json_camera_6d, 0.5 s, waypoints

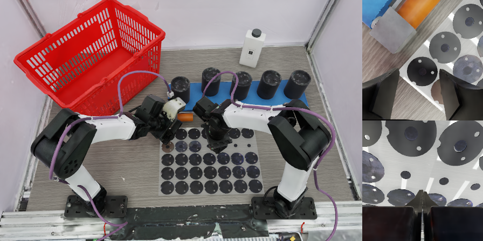R 130 106 1004, 1 37 93, 97 -23 8, 0. L -52 37 1036, 48 0 88, 68 63 -37, 59. Camera 945, -2 -50 -87
{"right": {"position": [0.130, 0.106, 1.004], "rotation": [-0.245, -0.900, 0.360, 0.970, -0.230, 0.084], "gripper": 0.000}, "left": {"position": [-0.052, 0.037, 1.036], "rotation": [0.550, -0.776, -0.307, 0.681, 0.630, -0.373], "gripper": 0.059}}

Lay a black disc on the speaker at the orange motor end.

{"right": {"position": [0.133, 0.112, 1.006], "rotation": [-0.245, -0.893, 0.376, 0.969, -0.232, 0.082], "gripper": 0.000}, "left": {"position": [-0.055, 0.046, 1.044], "rotation": [0.560, -0.783, -0.271, 0.687, 0.622, -0.377], "gripper": 0.059}}
